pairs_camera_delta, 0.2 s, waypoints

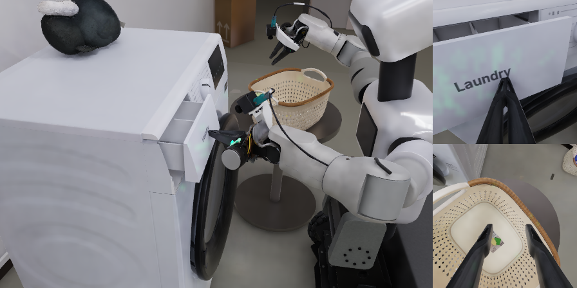R 192 -297 1260, -56 57 60, -6 -75 66, 35. L -5 -24 739, -84 -19 51, 54 -42 73, 0. Camera 1190, 0 -83 -56

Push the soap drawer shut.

R: rotation rx=+0.0 ry=+0.0 rz=+0.0 grip=+1 | L: position x=-10 y=+0 z=+3 rotation rx=+0.5 ry=-1.6 rz=-0.4
